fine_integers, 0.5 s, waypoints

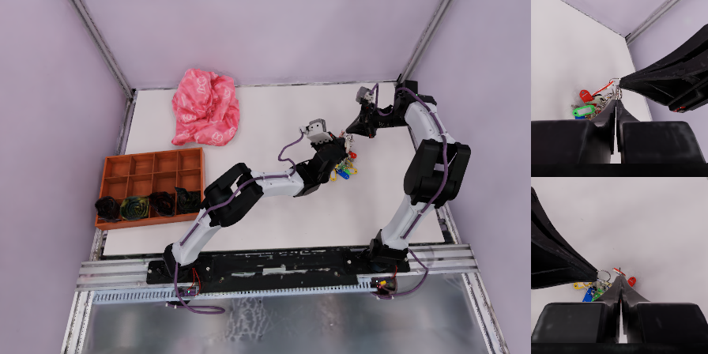R 405 -255 156, 30 83 -48, 94 -34 -1, 2. L 370 -224 148, 90 -41 -12, -22 -69 69, 2. Camera -177 47 947, 47 -2 -89, -5 -100 0
40451,-25507,15649,-18789,-13049,-11093,189,37040,-22428,14769,18864,3277,14029,206

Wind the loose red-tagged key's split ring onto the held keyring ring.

40368,-25367,15888,-18723,-12949,-11042,0,36970,-22527,14400,18830,3273,14010,0
